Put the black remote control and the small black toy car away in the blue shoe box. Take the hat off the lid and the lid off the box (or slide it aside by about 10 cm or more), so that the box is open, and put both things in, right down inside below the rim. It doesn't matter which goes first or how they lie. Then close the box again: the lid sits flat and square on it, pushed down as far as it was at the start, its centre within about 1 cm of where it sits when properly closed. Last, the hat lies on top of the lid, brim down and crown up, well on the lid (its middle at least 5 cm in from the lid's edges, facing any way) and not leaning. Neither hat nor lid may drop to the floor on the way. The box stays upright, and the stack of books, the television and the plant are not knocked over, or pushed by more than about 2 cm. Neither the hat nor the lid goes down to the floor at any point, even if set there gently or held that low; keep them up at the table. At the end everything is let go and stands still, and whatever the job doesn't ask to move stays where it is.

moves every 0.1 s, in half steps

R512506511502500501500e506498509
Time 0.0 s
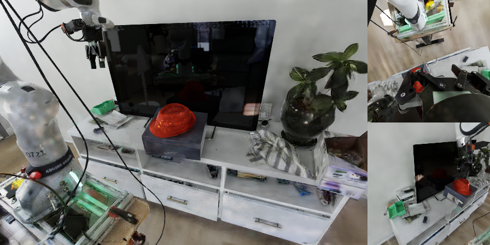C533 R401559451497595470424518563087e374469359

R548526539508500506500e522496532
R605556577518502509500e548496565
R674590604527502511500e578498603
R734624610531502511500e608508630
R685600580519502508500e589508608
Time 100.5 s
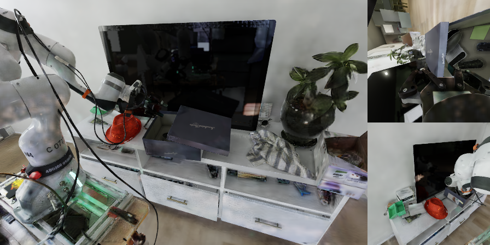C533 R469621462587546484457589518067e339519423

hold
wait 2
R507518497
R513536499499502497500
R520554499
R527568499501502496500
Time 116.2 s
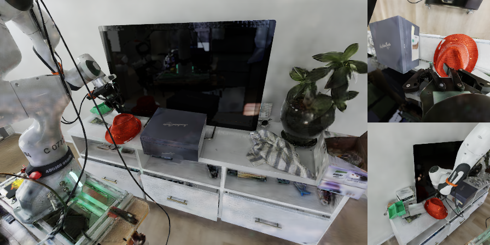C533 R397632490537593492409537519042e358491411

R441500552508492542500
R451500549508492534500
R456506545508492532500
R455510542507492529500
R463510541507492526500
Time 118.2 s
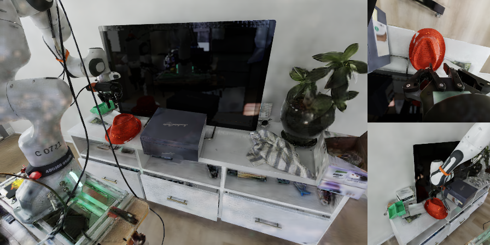C533 R380632501499600500401499514042e371489414

R503510507
R501508503
R501504503
hold
hold
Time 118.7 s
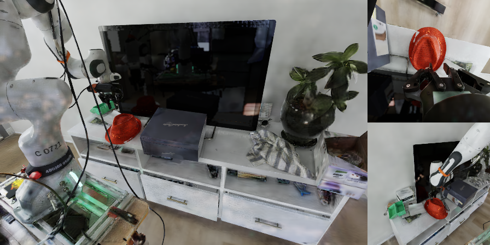C533 R381633502499600500401499514042e371490416

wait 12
R499516497
R498532496500498500500
R498550496
R498566496501494498500
R497572498501494498500
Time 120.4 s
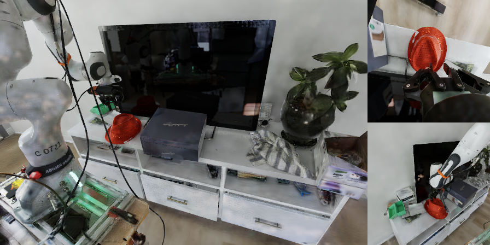C533 R381638501499600500401499514042e370492418

R498568499501494498500
R499554502
R498544506
R498536511
R497532512
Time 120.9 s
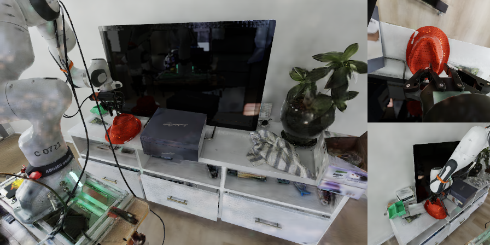C533 R381645500500600500401500512042e369496421

R497526512
R495528511
R496528509
R496532509
R496532509
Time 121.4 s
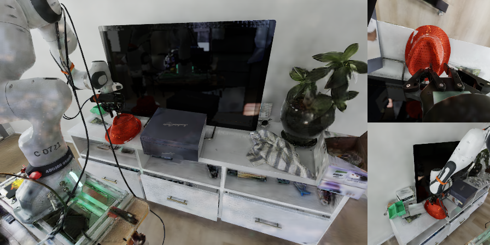C533 R381648500500600500401500512042e369498423

R498526511
R498522511
R498516511
R496514509
R496512509
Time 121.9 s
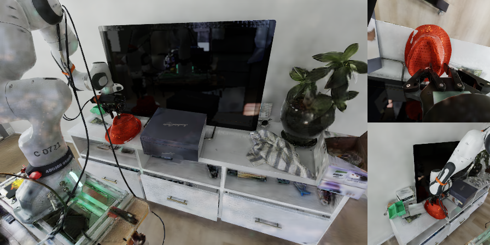C533 R381650500500600500401500512042e369499424

R494512508
R497512508
R498510506
R499506504
hold
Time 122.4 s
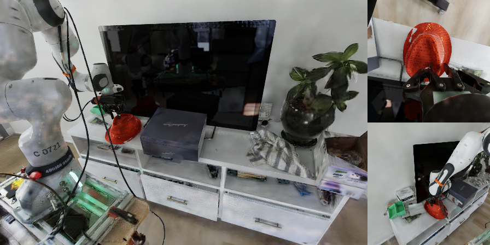C533 R380651501500600500401500511042e369500425

hold
hold
hold
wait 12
R499498497500500500460
R499498497500500500460
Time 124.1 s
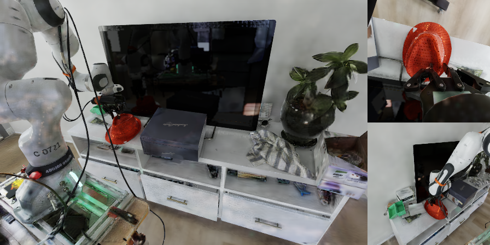C533 R380651501500600500401500511033e369500425

R499498497500500500462
R499500497498500499472
R504504493498500499481
R505510489496500499488
R503512488496500499492
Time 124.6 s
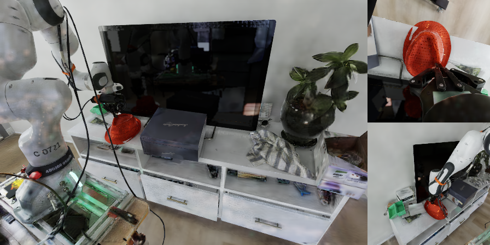C533 R380650502499600502401499511006e370500424

R503512488496500499493
R503512488496500499494
R503512488496500499495
R503512488
R503512488
R503512488
R503512488
R503492488
R503474488
R506452484
R506432484
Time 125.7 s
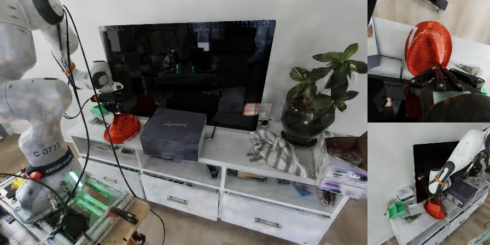C533 R380647503499600501401499512004e370498423

R514410478
R519394472
R525384462
R530380455
R532380449
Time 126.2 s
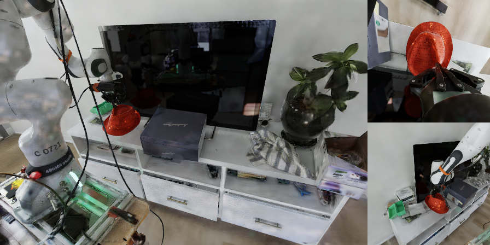C533 R384630501498600501401498510003e373488413

R533380447
R532386449
R529390450
R518424459
R509454468
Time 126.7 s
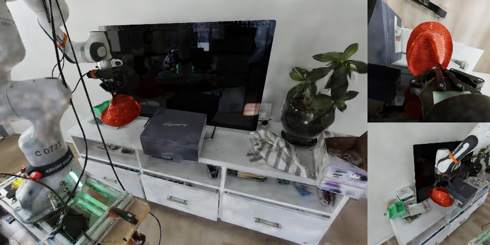C533 R389611496498600501401498510003e379479400

R504480476
R502496482496502495497
R503500485497502493497
R505498489497502493497
R506496492
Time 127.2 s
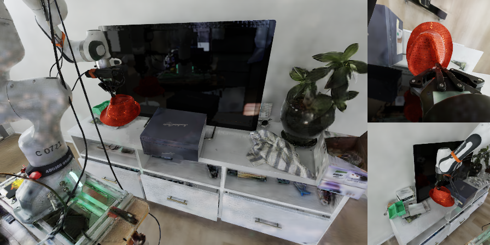C533 R389611494499600500401499510003e379477398

R503494495
R502494497
R501494498
R499496497
hold
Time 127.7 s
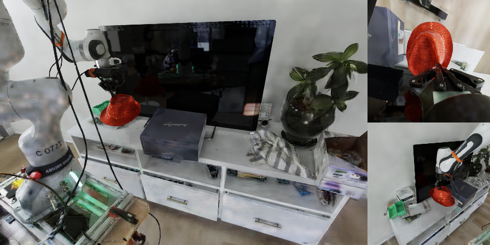C533 R390610494500600500401500511003e379477397

hold
hold
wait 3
R527488496500512500497
R553474489500524500497
R550474490500522500497
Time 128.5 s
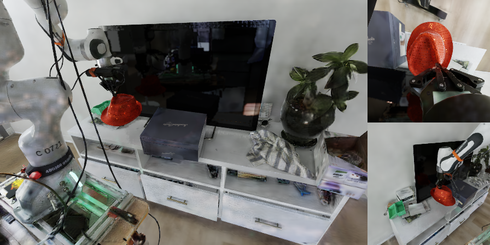C533 R393608493501600500401501517003e380476396

R560468485502526501497
R567464482501532503497
R568466481501532503497
R578468477499536502497
R582472475500538500497
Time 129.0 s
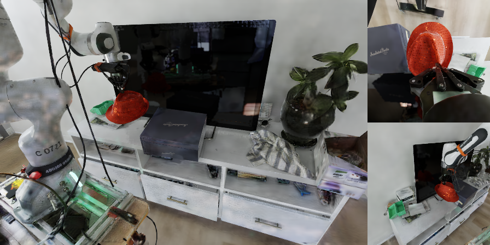C533 R406603490500600500407500537003e385474392

R572478478500534500497
R574484475502536501497
R577488474502538501497
R570492477502534501497
R574496475500536500497
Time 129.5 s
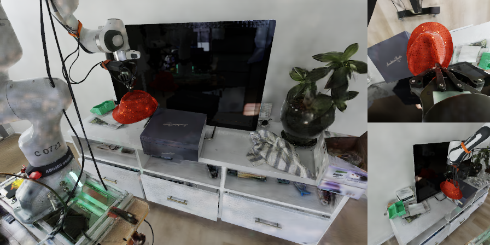C533 R421600485500600500418500557003e388474389

R578498473500538500497
R570500477500534500497
R576500476500534500497
R580502474502538501497
R571502480502534501497
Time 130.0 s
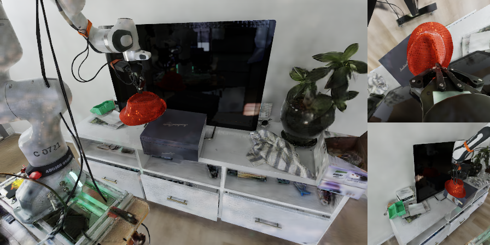C533 R436600479500600500433501574003e391473388

R577504479502536501497
R580504481502540501497
R572506486502536501497
R579508486502538501497
R585508487500540500497
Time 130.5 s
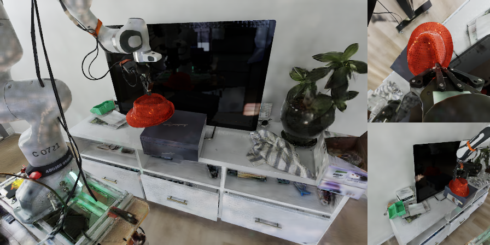C533 R449601472499600500452500588003e393474388

R581508494500536500497
R588506494501538498497e512516539
R594506493499540497497e516518542
R585506494498536499497
R586516497500534500497
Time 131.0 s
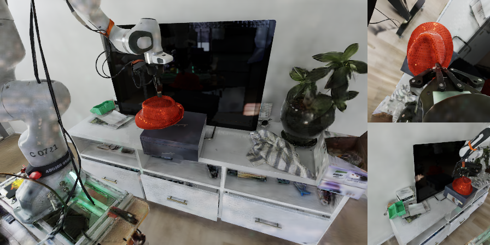C533 R463601467500600500474500597003e395475391

R588524498500532500497
R570526506500524500497
R565538510498516499497
R559546515498508499497
R548540518
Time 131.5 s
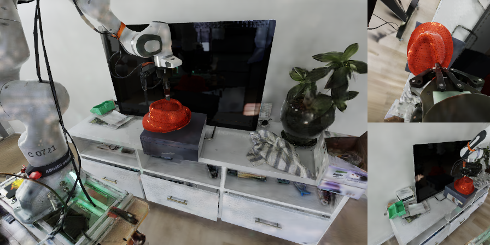C533 R473605464500600500487500599003e397478397

R547544519
R543542522
R541542522
R539538521
R533530522
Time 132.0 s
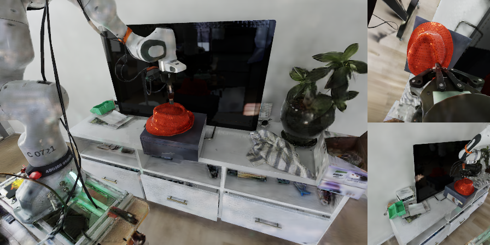C533 R477611464499600498488502599003e399482403

R531528523
R528528523
R528528523506498499497
R528530523
R529532522
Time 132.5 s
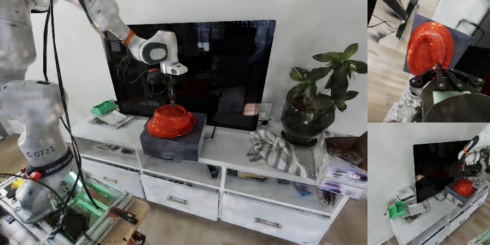C533 R478614464499600498489501599003e400483406

R526528522504496498497
R524522521504496498497
R523520520505496496497
R522518517505496496497
R522518517505496496497
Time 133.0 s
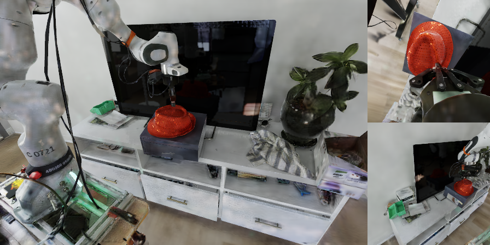C533 R479615465499600499488501599003e400484407

R522518517505496496497
R520516513
R517514511
R510508507
R505502503
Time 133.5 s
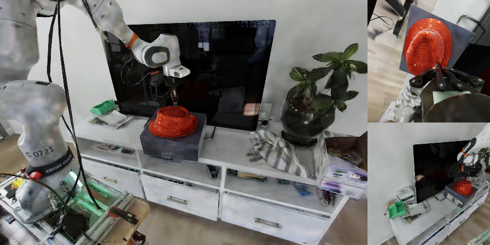C533 R481617467500600500487500599003e401486409

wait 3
R497498498
R497498498
R496498499
R496498499
R496498499
R496498499
R496498499
R496498499
R496498499
R496498499
R496498499
R496498499
R496498499499500502539
R496498499499500502539
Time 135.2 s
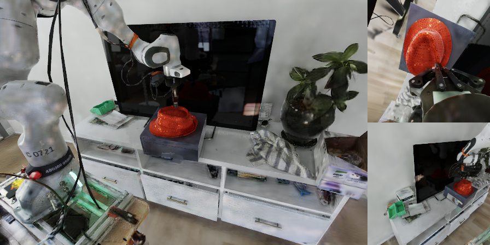C533 R482617467501600500487500599010e401486410

R497498498499500502536
R497498498499502502526
R497498498499502502517
R497498498499502502508
R497498498
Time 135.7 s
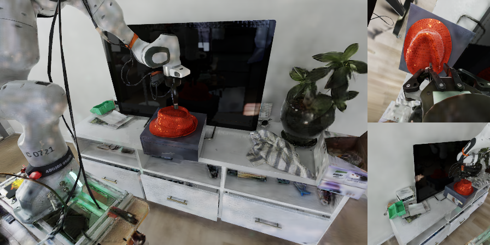C533 R482617467500600500487500599041e401486410

hold
hold
hold
hold
hold
